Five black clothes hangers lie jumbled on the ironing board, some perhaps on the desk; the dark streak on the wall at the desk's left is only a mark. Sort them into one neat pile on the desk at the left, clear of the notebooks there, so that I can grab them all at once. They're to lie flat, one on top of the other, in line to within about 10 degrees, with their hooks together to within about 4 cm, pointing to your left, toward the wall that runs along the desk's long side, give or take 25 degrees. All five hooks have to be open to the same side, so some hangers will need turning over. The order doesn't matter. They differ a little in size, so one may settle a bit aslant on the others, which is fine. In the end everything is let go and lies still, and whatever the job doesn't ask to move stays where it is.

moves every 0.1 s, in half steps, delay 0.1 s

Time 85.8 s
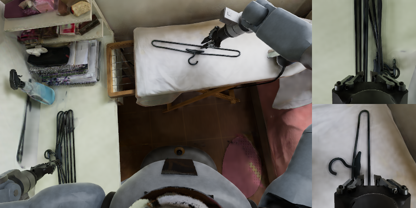C575 R529717373448584513520497598022e595611288 L363714241496595531401500485016e378553218

R490510503
R494506503
R496506500
R498506498
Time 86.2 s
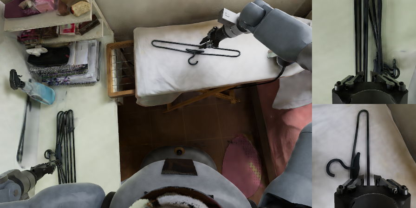C575 R528718374447584513520497598022e594612289 L363714241496595531401500485016e378553218

R498506498500500500478
R498506498500500500478
R500504498500500500487
R500504498500500500495
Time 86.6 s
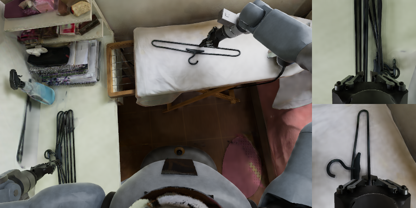C575 R528719374447584514520497598007e594612289 L363714241496595531401500485016e378553218

R500504498500500500495
R500502498500500500495
R500496498
R500492498
R500476498
R502460500e504468498
